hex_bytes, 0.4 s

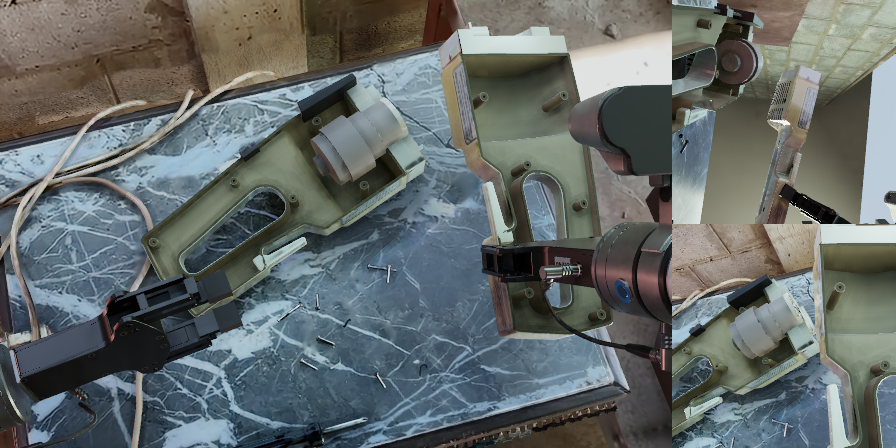R 134 660 242, -32 87 37, 95 26 19, 32. L -83 628 194, 93 1 37, -4 -99 13, 46. Camera 790, 0 93 38, 100 0 0

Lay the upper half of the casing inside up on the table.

6D596B9844F6793645C1F800800800800800800418
